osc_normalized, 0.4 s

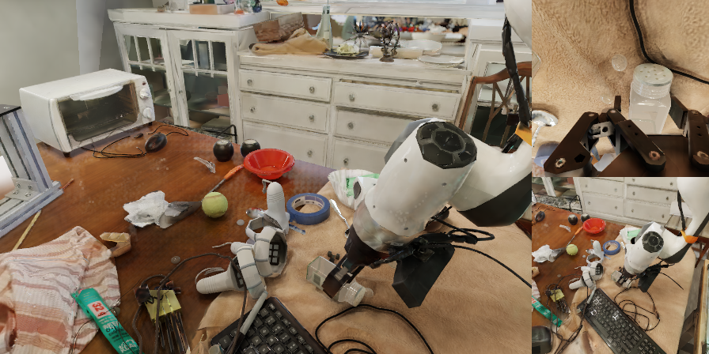R 492 80 34, 31 -12 -94, 23 97 -4, 62. Camera 371 526 523, 46 -73 -51, -85 -52 -2

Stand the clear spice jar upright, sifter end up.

[0.002, -0.003, -0.003, -0.009, 0.000, -0.002, 0.93]
